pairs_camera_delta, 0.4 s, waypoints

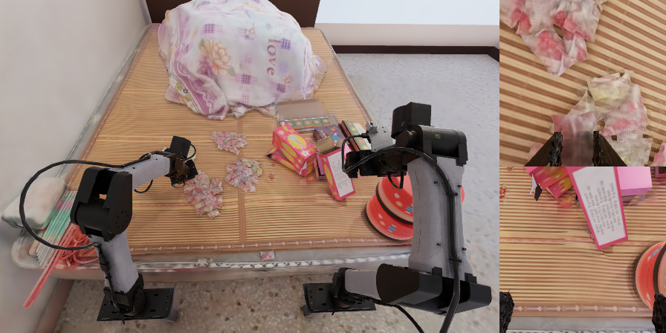R 321 6 631, -2 18 98, 100 -3 3, 94. L -253 39 923, -1 22 98, 92 -39 9, 22. Camera 801, 2 -62 -78

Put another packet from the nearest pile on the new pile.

R: position x=+0 y=+0 z=+0 | L: position x=+2 y=-18 z=-19 rotation rx=+3.4 ry=+0.8 rz=-0.4 grip=-2
